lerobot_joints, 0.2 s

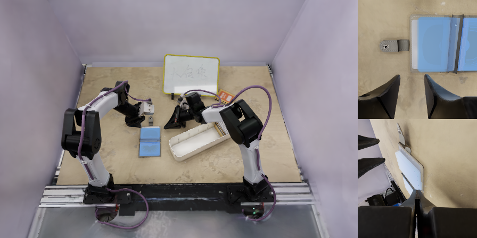R joints 32 124 69 10 -43 56, 323 61 34, 6 85 -52, -7 -52 -85, 0. L joints -8 105 71 -50 34 78, 332 190 58, 0 -57 -82, -100 -2 1, 37. Camera -159 13 957, 49 -1 -87, -1 -100 1
{"right_j1.pos": 32.1, "right_j2.pos": 124.0, "right_j3.pos": 68.8, "right_j4.pos": 10.4, "right_j5.pos": -43.4, "right_j6.pos": 56.3, "right_grip.pos": 0, "left_j1.pos": -8.1, "left_j2.pos": 104.5, "left_j3.pos": 71.0, "left_j4.pos": -49.7, "left_j5.pos": 34.0, "left_j6.pos": 78.4, "left_grip.pos": 42}

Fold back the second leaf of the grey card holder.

{"right_j1.pos": 32.1, "right_j2.pos": 124.0, "right_j3.pos": 68.8, "right_j4.pos": 10.4, "right_j5.pos": -43.4, "right_j6.pos": 56.3, "right_grip.pos": 0, "left_j1.pos": -11.8, "left_j2.pos": 101.0, "left_j3.pos": 65.2, "left_j4.pos": -45.6, "left_j5.pos": 33.6, "left_j6.pos": 74.3, "left_grip.pos": 72}
